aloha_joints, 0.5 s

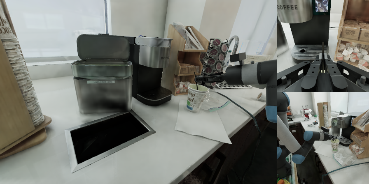R joints -218 -79 145 -217 -50 -20, 540 -55 165, 92 9 -37, 9 -100 0, 3. Camera 267 489 332, 73 -53 -42, -57 -82 5
[-3.811, -1.376, 2.524, -3.782, -0.875, -0.344, 0.03]

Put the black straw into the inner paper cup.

[-3.811, -1.286, 2.538, -3.883, -0.875, -0.344, 0.00]
